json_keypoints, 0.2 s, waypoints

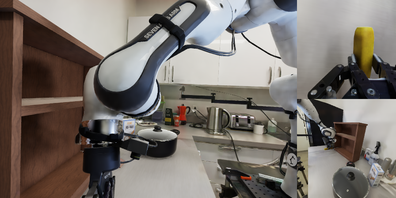R 548 291 81, -18 26 -95, -16 94 29, 34. Camera 424 530 354, 19 -98 -4, -98 -20 5
{"arm": {"points": [569.4, 260.2, 194.6, 552.4, 265.4, 72.8, 543.5, 316.8, 88.4]}}

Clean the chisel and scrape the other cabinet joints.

{"arm": {"points": [536.1, 254.9, 199.4, 515.0, 275.8, 82.7, 511.6, 295.0, 88.5]}}
